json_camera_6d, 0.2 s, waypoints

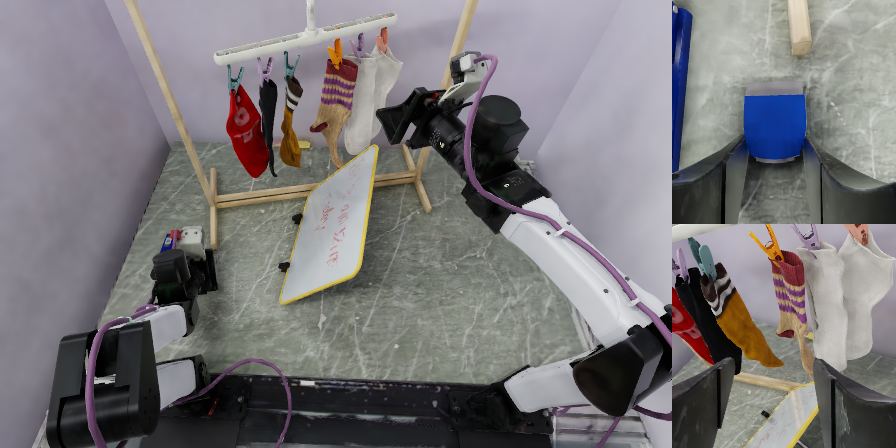R 107 -201 650, -51 -74 43, 82 -25 52, 61. L -324 115 897, -11 -37 92, 99 -7 9, 41. Camera 831, 3 -57 -82
{"right": {"position": [0.107, -0.201, 0.650], "rotation": [0.276, -0.618, -0.737, 0.817, -0.254, 0.518], "gripper": 0.061}, "left": {"position": [-0.324, 0.115, 0.897], "rotation": [-0.027, -0.928, -0.373, 0.994, -0.066, 0.091], "gripper": 0.041}}

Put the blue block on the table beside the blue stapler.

{"right": {"position": [0.102, -0.218, 0.646], "rotation": [0.225, -0.493, -0.840, 0.796, -0.404, 0.450], "gripper": 0.061}, "left": {"position": [-0.321, 0.114, 0.897], "rotation": [-0.020, -0.917, -0.397, 0.996, -0.051, 0.068], "gripper": 0.000}}
